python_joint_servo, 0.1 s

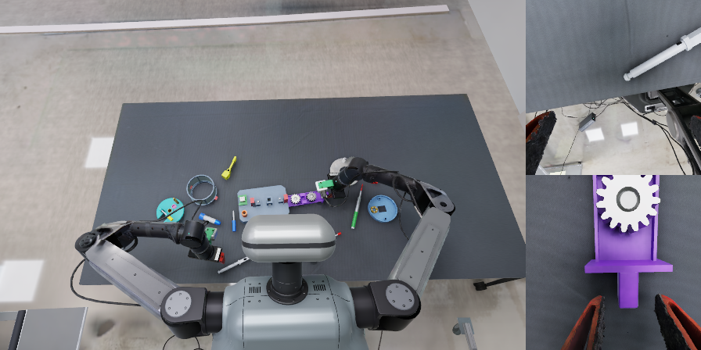R joints 22 135 -77 -9 -67 -39, 433 -223 47, -2 26 -97, 99 11 1, 30. L joints -21 119 -23 12 88 -84, 161 254 128, -18 -6 -98, -20 -98 9, 92. Camera 23 44 1189, 40 1 -92, -3 -100 -2
right.servo_j([0.378, 2.363, -1.352, -0.156, -1.162, -0.689])
right.gripper.move(0.030)
left.servo_j([-0.363, 2.078, -0.401, 0.215, 1.541, -1.471])
left.gripper.move(0.092)

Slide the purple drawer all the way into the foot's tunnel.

right.servo_j([0.348, 2.381, -1.376, -0.182, -1.145, -0.690])
